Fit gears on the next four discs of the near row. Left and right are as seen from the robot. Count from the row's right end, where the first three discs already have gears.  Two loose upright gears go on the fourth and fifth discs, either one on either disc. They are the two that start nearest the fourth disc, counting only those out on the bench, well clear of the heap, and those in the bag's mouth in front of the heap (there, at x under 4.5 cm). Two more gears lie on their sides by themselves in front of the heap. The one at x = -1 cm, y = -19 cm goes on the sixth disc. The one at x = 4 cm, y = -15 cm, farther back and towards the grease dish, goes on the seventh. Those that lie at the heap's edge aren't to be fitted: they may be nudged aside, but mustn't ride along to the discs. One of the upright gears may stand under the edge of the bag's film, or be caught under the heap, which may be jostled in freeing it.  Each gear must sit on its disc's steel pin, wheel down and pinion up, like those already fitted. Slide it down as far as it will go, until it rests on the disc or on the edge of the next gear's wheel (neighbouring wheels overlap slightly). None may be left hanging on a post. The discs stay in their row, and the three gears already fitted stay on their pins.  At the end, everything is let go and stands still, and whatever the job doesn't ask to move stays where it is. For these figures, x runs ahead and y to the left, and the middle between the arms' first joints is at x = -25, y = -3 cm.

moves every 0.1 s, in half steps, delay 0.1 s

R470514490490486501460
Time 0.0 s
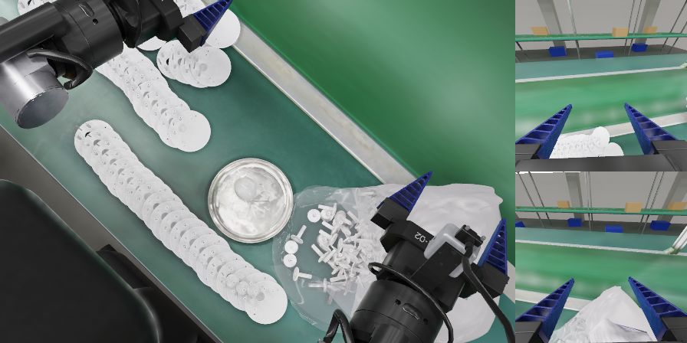C581 R570701281553529580583498445103e501688168 L490700355575527561563500422104e392693268

R442528478482472504460
R410544462470458504460
R386556454463446505471
R381566451460444505483
R383568452460446505495
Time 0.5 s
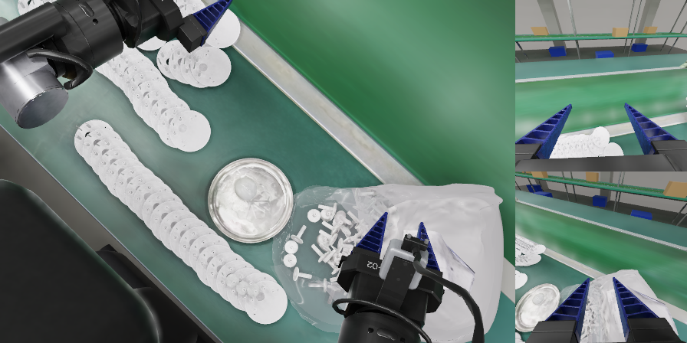C581 R549711273523549584597492478042e515675154 L490700355575527561563500422104e392693268

R395586457465452507500
R409598463472456505500
R421602465474462505500
R431594469476468504500
R449568477483476503500
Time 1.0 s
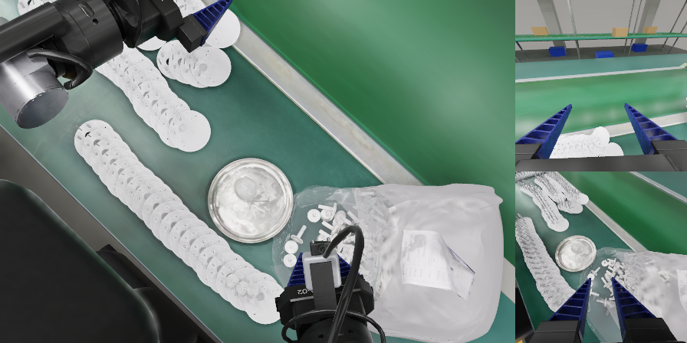C581 R524735263488572569598497521040e530664153 L490700355575527561563500422104e392693268

R465546484489484503500
R483522494493492501500
R494506500
hold
hold
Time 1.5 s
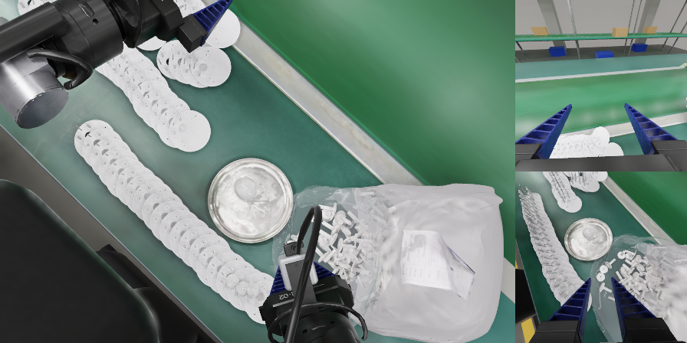C581 R518743260480577561595500531040e532666157 L490700355575527561563500422104e392693268

hold
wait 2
R497514506500500500483
R496528510500500500483
R496532507500500500486
R499530504500500500494
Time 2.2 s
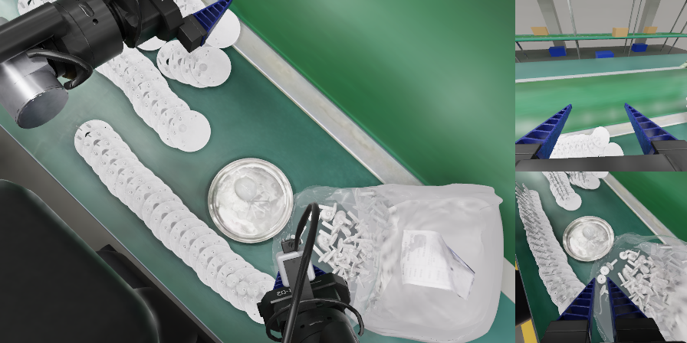C581 R517746261480577561595500531022e531669158 L490700355575527561563500422104e392693268

R501520501500500500493
R501512501500502500495
R500506500501502499484
R500504500500500500486
R499504499500500500495
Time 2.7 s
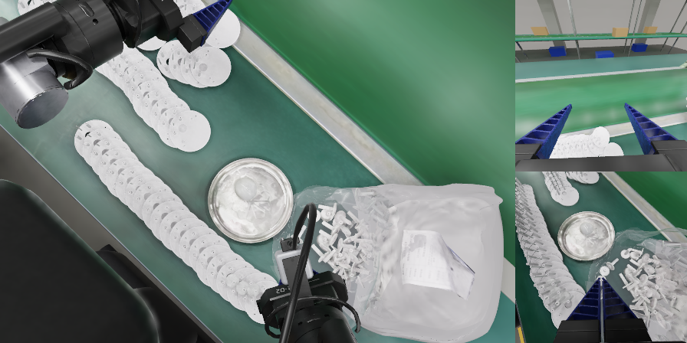C581 R517750262481576562595500530005e530671159 L490700355575527561563500422104e392693268

R500502497500500500495
R499490496500500500495
R501478496
R494468497
R485466496
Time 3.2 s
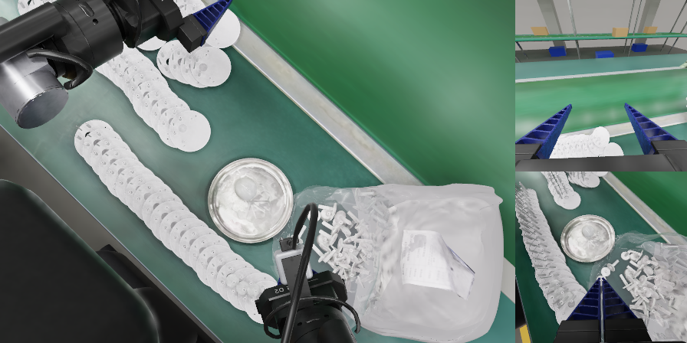C581 R517747262480576562595500530005e530670158 L490700355575527561563500422104e392693268

R473470495
R470474495
R482484498
R493494501
hold
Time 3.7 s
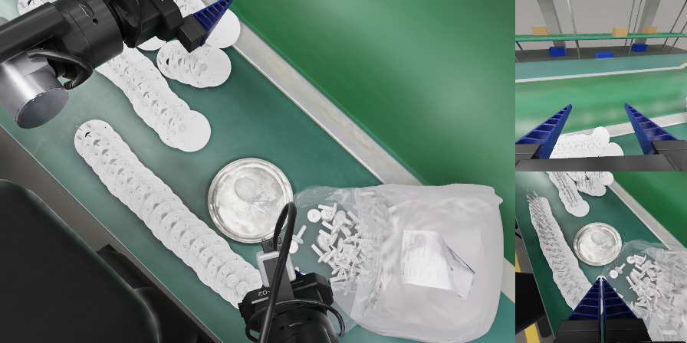C581 R511742261480576562595500531005e529669157 L490700355575527561563500422104e392693268

hold
R480482491503482503495
R461464482508462506495
R447476471514440506495
R428498464517426509495
R454510467510446507495
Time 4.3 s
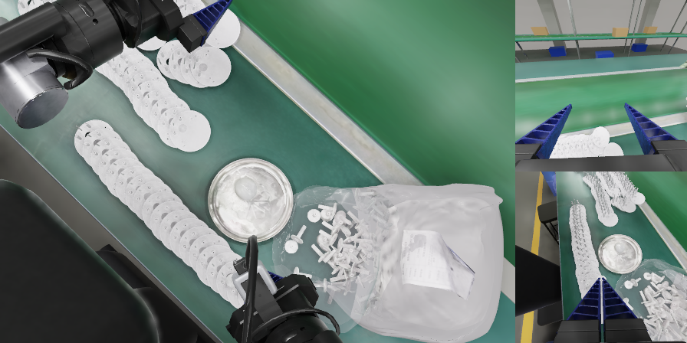C581 R500736258455569557579501561005e538661158 L490700355575527561563500422104e392693268

R471508478506464503495
R492506489503484500495
R500502497
hold
hold
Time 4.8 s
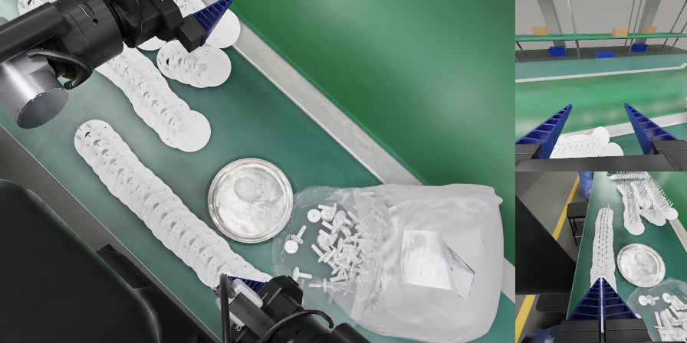C581 R494737254441565548563500578005e544658162 L490700355575527561563500422104e392693268

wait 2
R497502503
R493500507
R489498511499500501495
R486496511
R486496511e511500517
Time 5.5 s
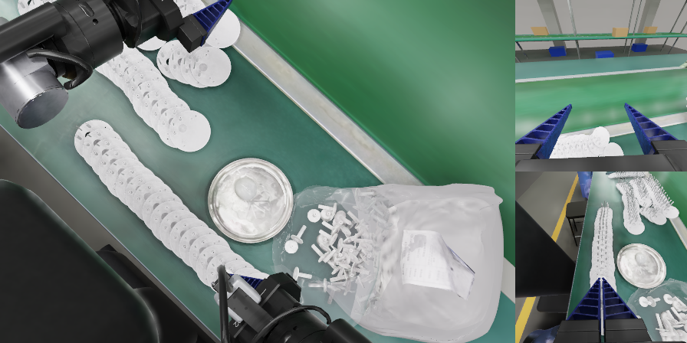C581 R493738255442566548564501577005e544660163 L490700355575527561563500422104e392693268

R486496508e514496517
R491500506
R491500506
R487498510
R484498510
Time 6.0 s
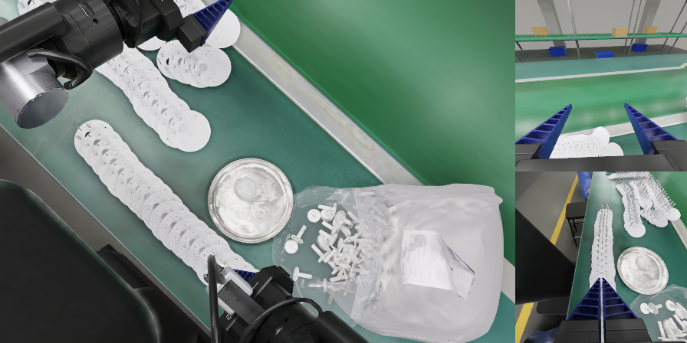C581 R491738257442566548564501577005e545660166 L490700355575527561563500422104e392693268

R489498508e508500514
R493502504e511496514
R500506500
R503510497
R503508500
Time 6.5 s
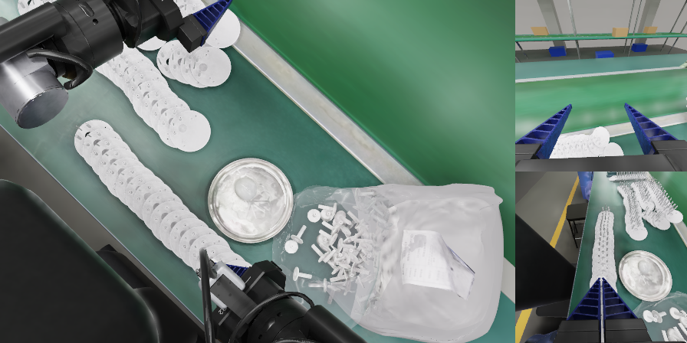C581 R488738259441565548564501577005e546661168 L490700355575527561563500422104e392693268

R500506500
R499506501
R497506503e510496513
R497506503e511494514
R503510497
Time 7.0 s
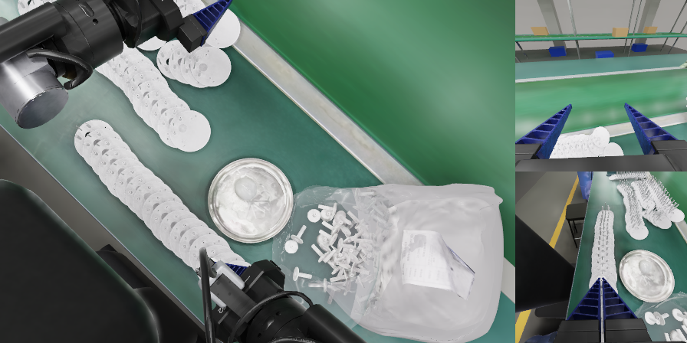C581 R488740259441565548564501577005e546661169 L490700355575527561563500422104e392693268

R503514497
R500514500
R497514503
R497512503e507500513
R496512501e510498516
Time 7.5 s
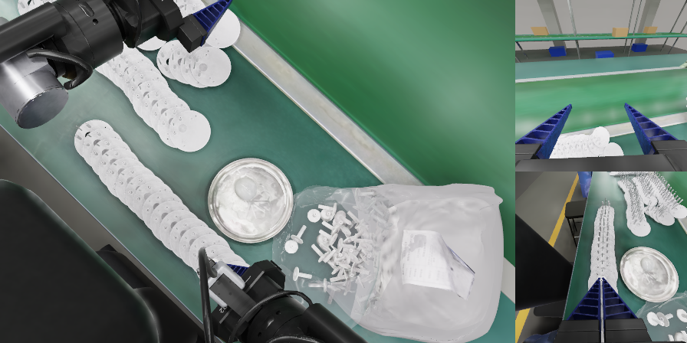C581 R488743259441565548564501577005e547662171 L490700355575527561563500422104e392693268

R499514499
R501514499
R499506501
hold
hold
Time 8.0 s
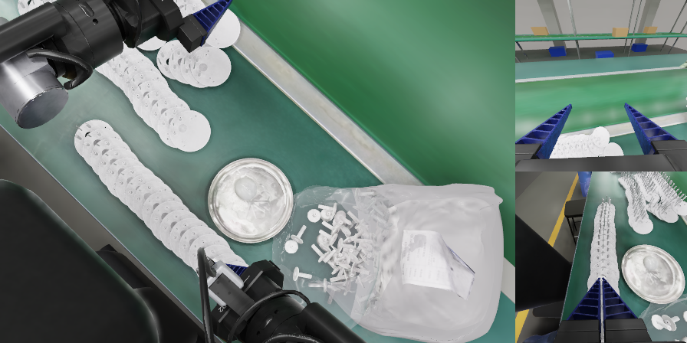C581 R488746259442566548564501577005e547662172 L490700355575527561563500422104e392693268

hold
R499500501500500500514
R499500501499500499509
R500500500499500499505
hold
hold
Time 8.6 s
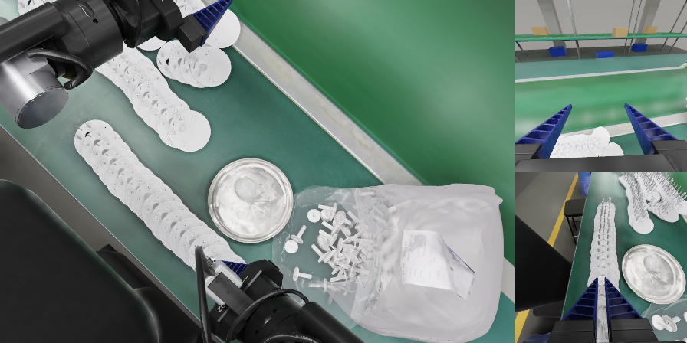C581 R488746259442566547564501577014e547662172 L490700355575527561563500422104e392693268

hold
R507474499500502500511
R513448499500504500511
R547460505494532497506
R573478515490558493500
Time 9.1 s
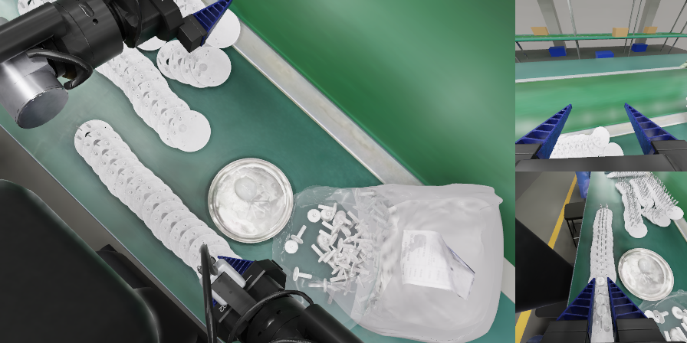C581 R490740260445566551569502573024e547660170 L490700355575527561563500422104e392693268

R582490518489570494500
R583494523489576494500
R575510522490570496500
R569522519493564496500
R551528512493548496500
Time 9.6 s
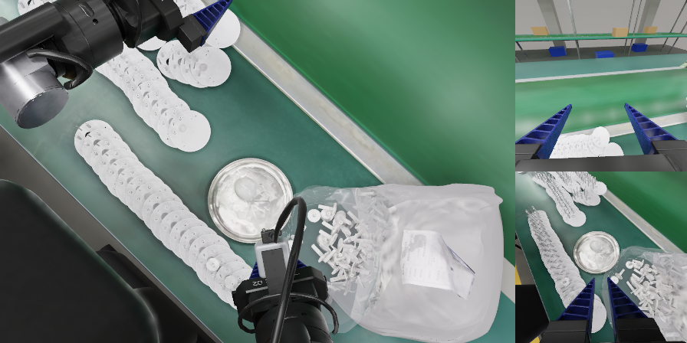C581 R512739266488575565598501517025e533668159 L490700355575527561563500422104e392693268

R534528506494532500500
R518518502497516500500
R506508497
R500504497
R500504497
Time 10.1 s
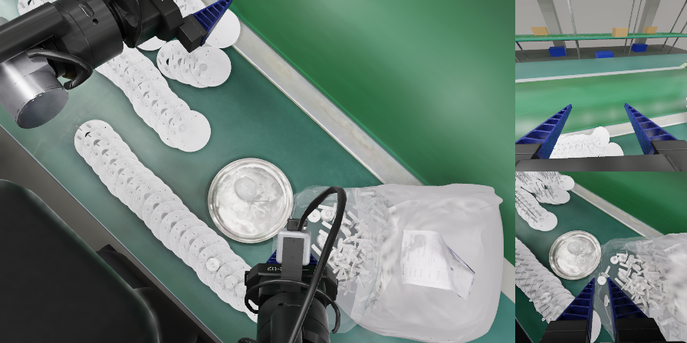C581 R518743267501576565600500498025e523676160 L490700355575527561563500422104e392693268

R500504497
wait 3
R501512499500500500494
R503522500500500500494
R501526499500500500493
R500526500
R500520500499500501495
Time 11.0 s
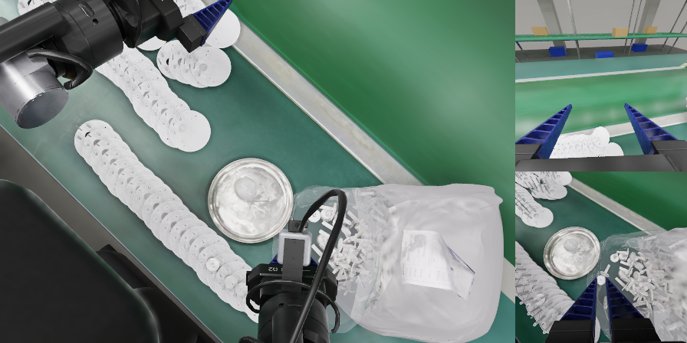C581 R519748267502576565600500497017e522677160 L490700355575527561563500422104e392693268

R500514500
R500506503501500499485
R499502501501500499486
R499502499500500500495
R500500500500498500495
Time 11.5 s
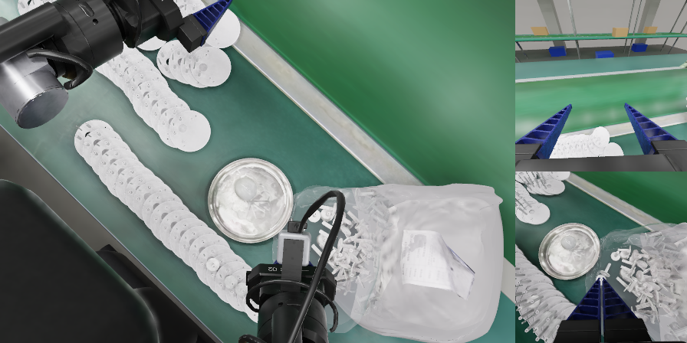C581 R518750267502576564600500497005e521678161 L490700355575527561563500422104e392693268

R500488500500498500495
R501478499
R497466494
R492462489
R485468481
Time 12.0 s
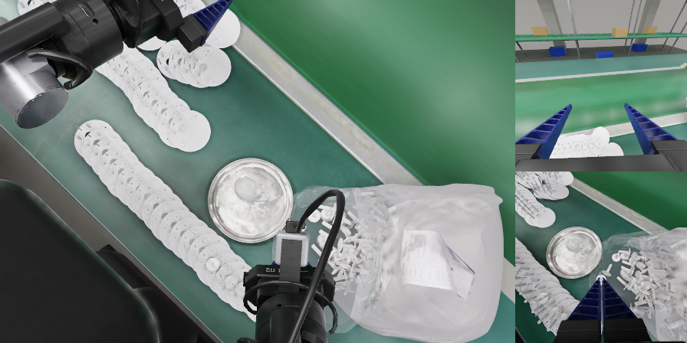C581 R517746266501576564600500498005e521677160 L490700355575527561563500422104e392693268

R482474479
R489486486
R500494494
R504498496
R503498497
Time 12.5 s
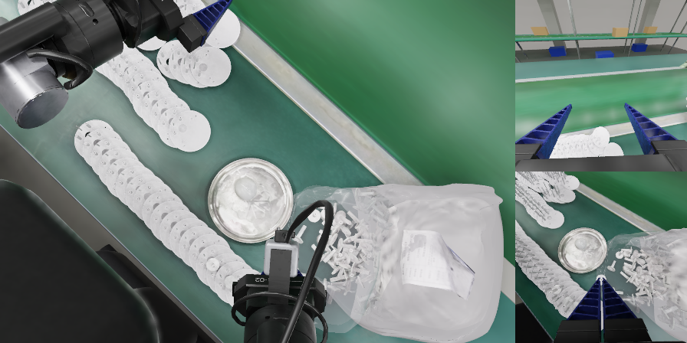C581 R514742264501576565600500498005e520675156 L490700355575527561563500422104e392693268

hold
hold
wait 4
R487484493504480501495
R473466484506458503495
R462474473511434503495
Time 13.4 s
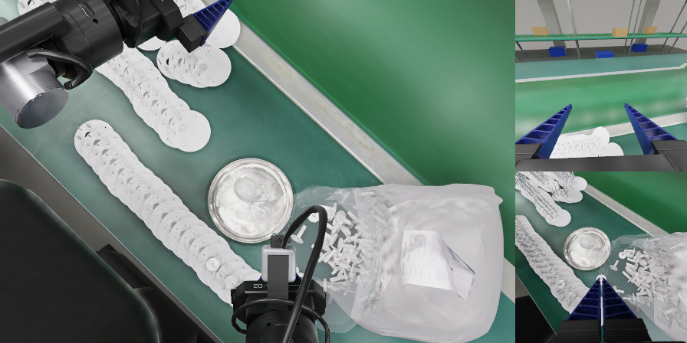C581 R512739262493576565600501509005e526670156 L490700355575527561563500422104e392693268

R448488467515416504495
R461506460511424503495
R468508467511430503495
R476508476508448503495
R483506480507456502495e522492534
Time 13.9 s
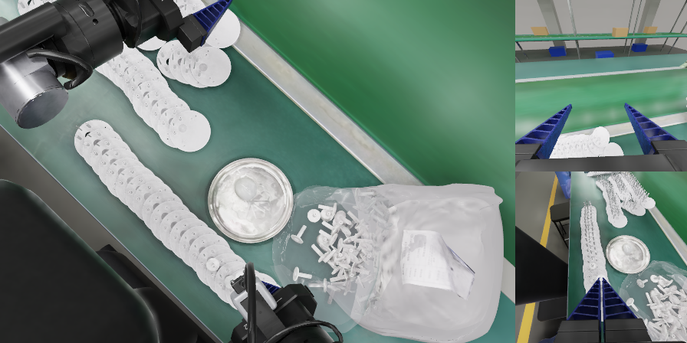C581 R499736254450567555574501567005e551648164 L490700355575527561563500422104e392693268

R493504490506476500495
R500502503
R499500504
R499500504
R497500503
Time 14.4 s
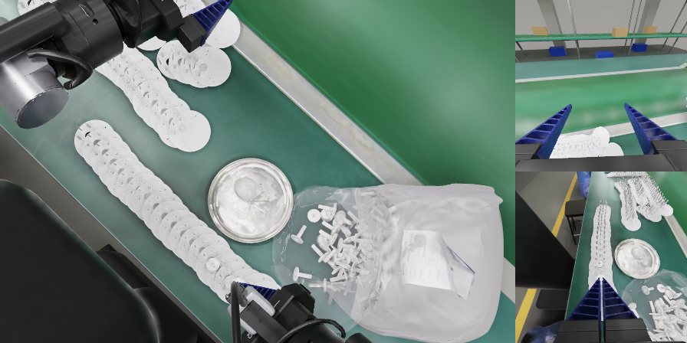C581 R498737252443566549564499577005e553647167 L490700355575527561563500422104e392693268

R497500503
hold
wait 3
R494500503500500500495
R489500505
R483500505
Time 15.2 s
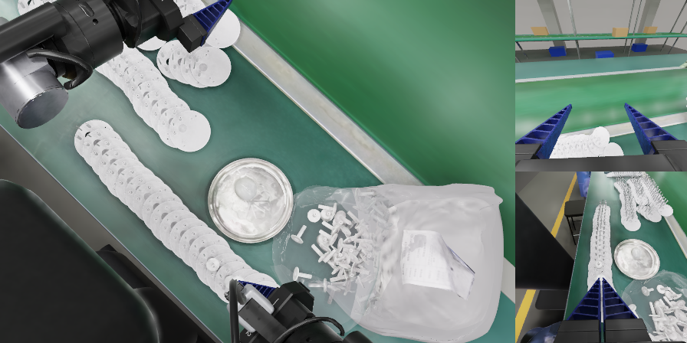C581 R498737252443566549565499576005e552648168 L490700355575527561563500422104e392693268

R483498505500498503495
R486498505
R486500505
R486502503
R483500503
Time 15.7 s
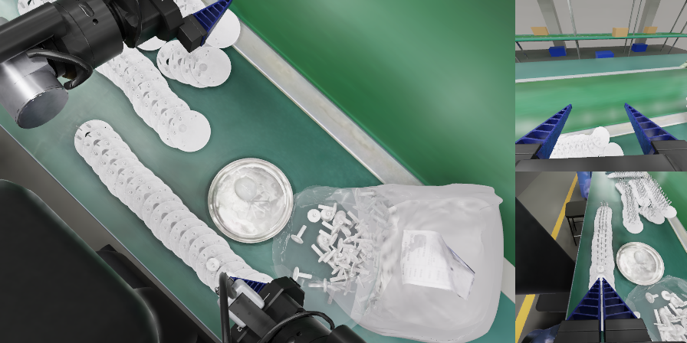C581 R494738254442566549564499577005e552650169 L490700355575527561563500422104e392693268

R486502503
R489504500e507500513
R493506498e507496513
R500508500
R503508500
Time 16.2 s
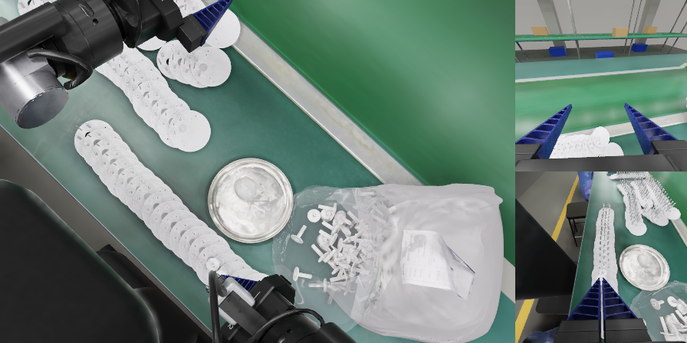C581 R492739254442565548564500577005e553651171 L490700355575527561563500422104e392693268

R500506503
R499506501
R499504501
R499506501e507496513
R499508501e510496516
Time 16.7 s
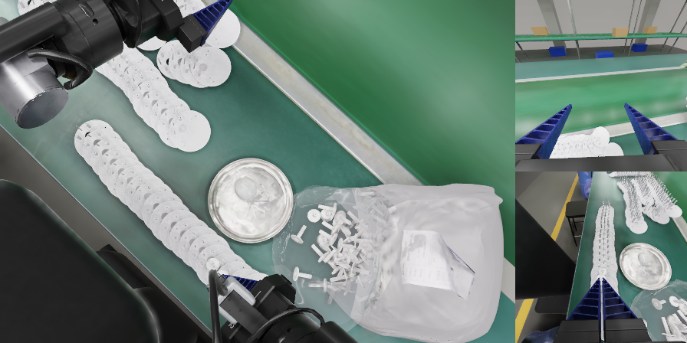C581 R492741254442565549564500577005e553652171 L490700355575527561563500422104e392693268

R500512500
R499514501
R497514503
R497510500
R497510500
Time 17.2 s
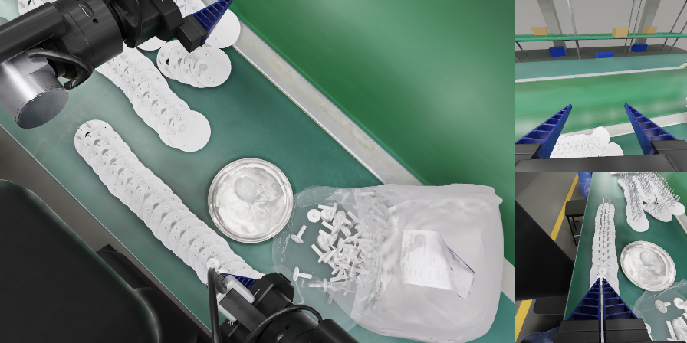C581 R492744255442566548564499577005e553653174 L490700355575527561563500422104e392693268

R497514500e507500516
R497514500e507500518
R500508500
hold
hold
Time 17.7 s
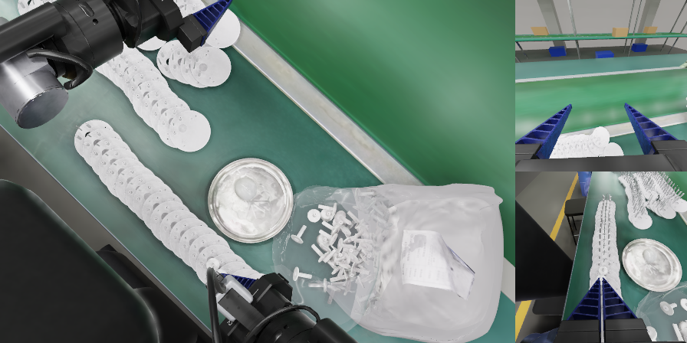C581 R491746255442566548564500577005e554654176 L490700355575527561563500422104e392693268

hold
R499500501500500500514
R499500501500500500509
R500498500500500500505
hold
hold
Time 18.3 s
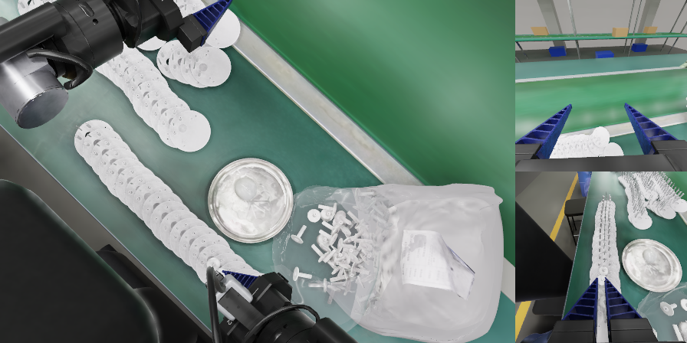C581 R491746255442565548564500577014e554653176 L490700355575527561563500422104e392693268

hold
R506474497499502501512
R510450496497502500512
R528456509477522494506
R541472522459542492500
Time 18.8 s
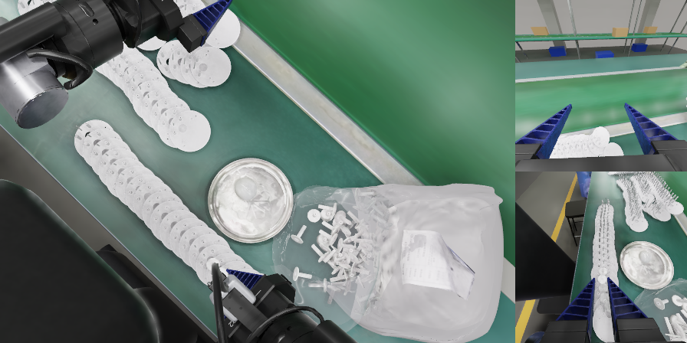C581 R492741255443567548566503575025e555651176 L490700355575527561563500422104e392693268

R552482531445556489500
R557486542439564486500
R562488546438566485500e504550596
R560490548441564485500e502544620
R552492545446556488500
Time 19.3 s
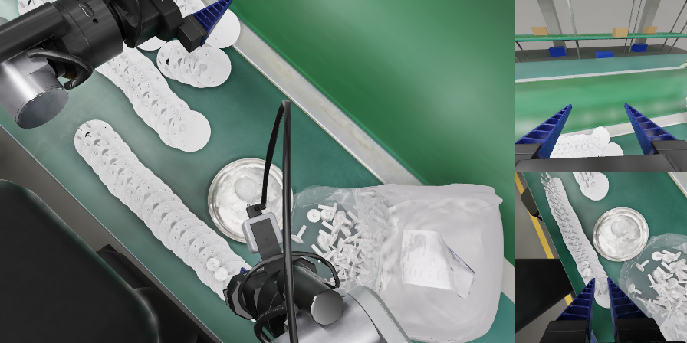C581 R504739260469591528593523528025e555657188 L490700355575527561563500422104e392693268

R549496536446552488500
R549502536446552488500
R548506535446554491500
R545516529451550492500
R541526528455546491500
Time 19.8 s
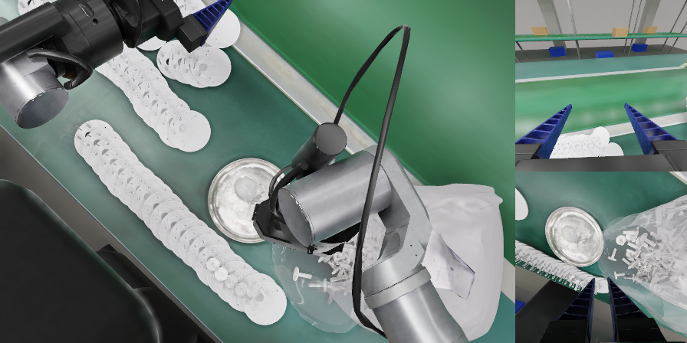C581 R516739268483598490594513470025e551661219 L490700355575527561563500422104e392693268

R531524517466534494500
R521518510476524495500
R511508503487512498500
Re500488511
Re504488504
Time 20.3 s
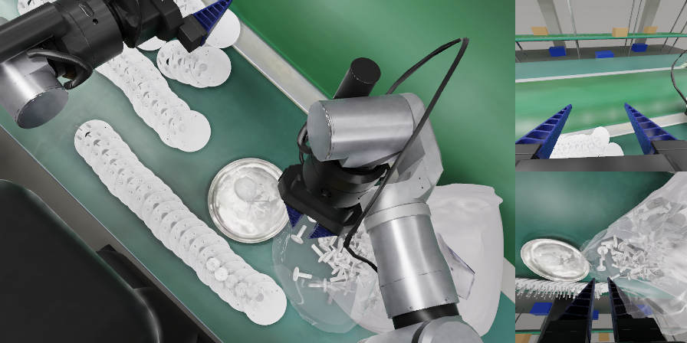C581 R521743271483595472586501448025e543661234 L490700355575527561563500422104e392693268

R507502499
R504502499
hold
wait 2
R501510499
R501522499500504500500
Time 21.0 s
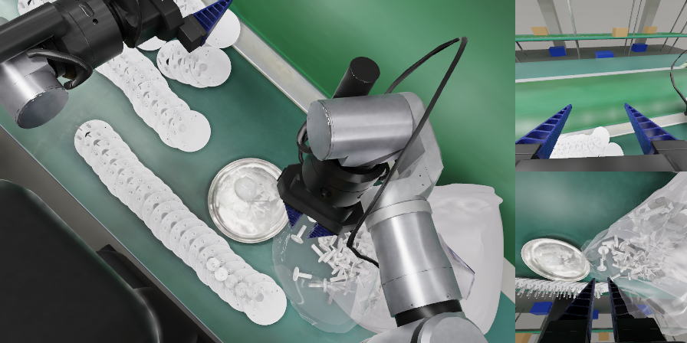C581 R522744272483595472585500448025e543660235 L490700355575527561563500422104e392693268

R501530499
R497534500500504500500
R494532500500502500494
R494530497500500500494
R493522501500500500493e493500510
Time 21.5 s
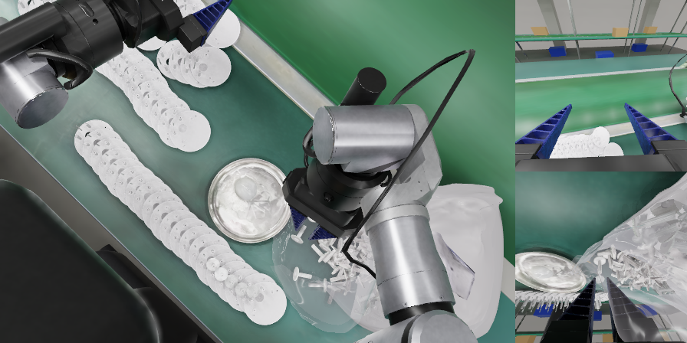C581 R523751271482595473583500445021e542662235 L490700355575527561563500422104e392693268

R494514500e496496510
R497504503500498500493
R494502503500498500494
R493500504500498500494
R491500503
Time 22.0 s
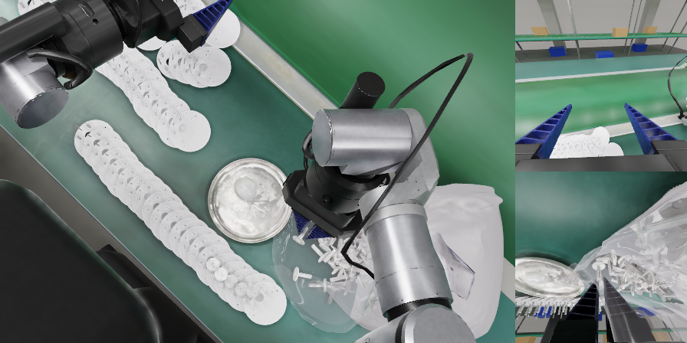C581 R523753271483595473583499445010e541662235 L490700355575527561563500422104e392693268

R494500503501498501491
R494500503501498501493
R494500503500498500495
R496500501500500500495
R497500500500500500495
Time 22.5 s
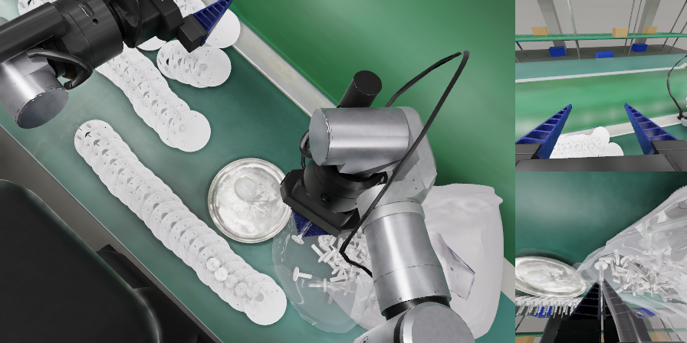C581 R522753271483595473584500445005e542662235 L490700355575527561563500422104e392693268

hold
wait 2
R503484500516490499495
R501466501530478496495
R500472500548464495495
R494486500561456494495
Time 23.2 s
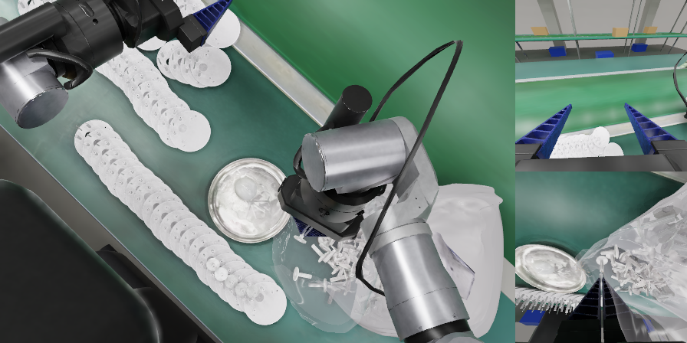C581 R523750272487598487589506456005e548660226 L490700355575527561563500422104e392693268

R493492490562454492495
R487492490561452494495
R489492489561454494495
R492494489561456494495e498488363
R490498484555460494495e486490382
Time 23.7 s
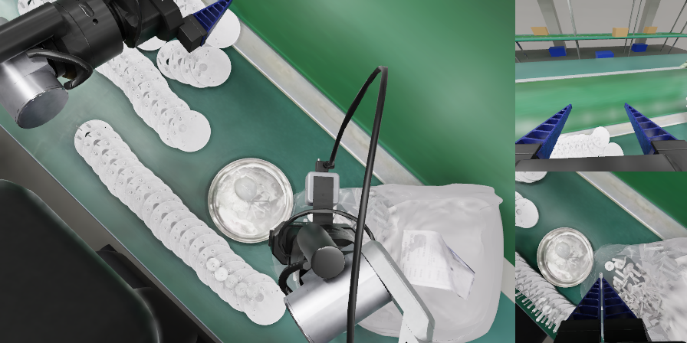C581 R523747273489590542599510504005e557656195 L490700355575527561563500422104e392693268

R496500487551466495495
R497514489535474496495
R506530489521484496495
R506524494510494499495
R503518494
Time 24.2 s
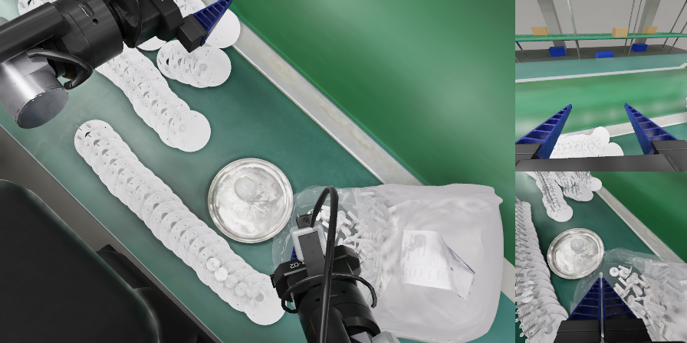C581 R522749272478571567595500532005e554655177 L490700355575527561563500422104e392693268

R499506501501500501514
R499502501500500500514
R500502500500500500510
hold
hold
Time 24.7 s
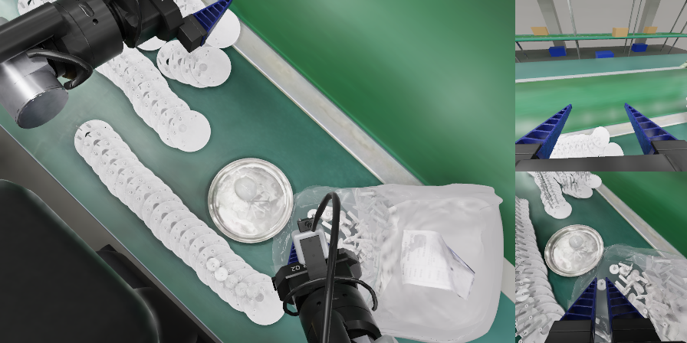C581 R522750272478571567595500532018e553656177 L490700355575527561563500422104e392693268

hold
hold
R501490496493500498507
R504480490487500496507
R506472492490500496500
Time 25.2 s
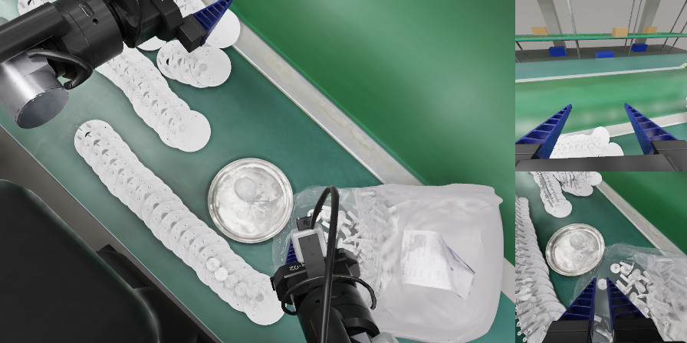C581 R522750271478573565595501531023e554655177 L490700355575527561563500422104e392693268

R504478490492500497500
R504488493
R506494497
R506500497
R506498497
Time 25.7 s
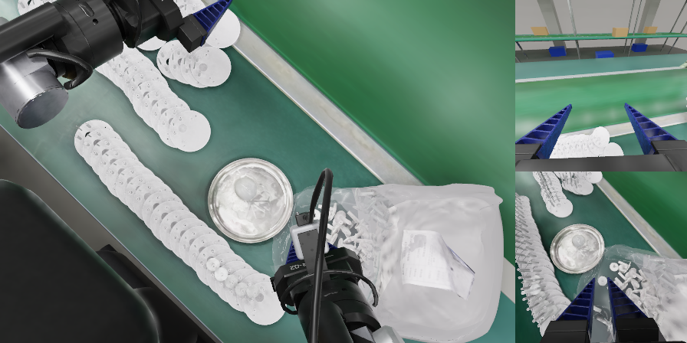C581 R522746270479576561595501532024e556651178 L490700355575527561563500422104e392693268

R504498499
R506500497
hold
hold
hold
hold
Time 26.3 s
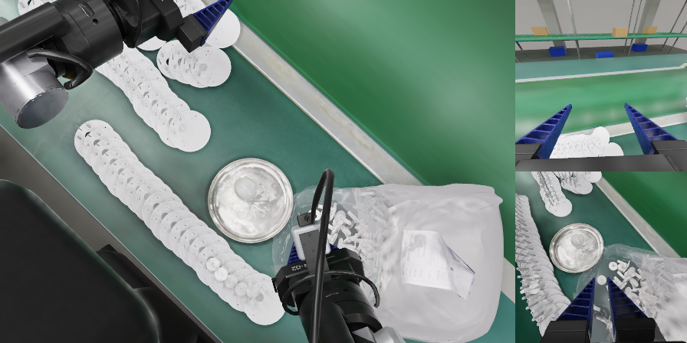C581 R522746270480576561595500531024e556651178 L490700355575527561563500422104e392693268

hold
R500512500500500500493
R501522501500500500493
R497522500500500500492
R494514500500500500495
R493508501500500500483
R496504504500500500485
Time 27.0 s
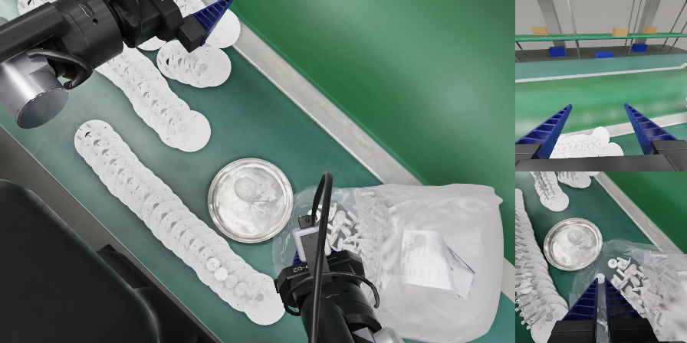C581 R523750269480577561595500531010e555653179 L490700355575527561563500422104e392693268

R496502504501500501495
R497502503501500501495
R497490503500500500495
R496478501
R494466500
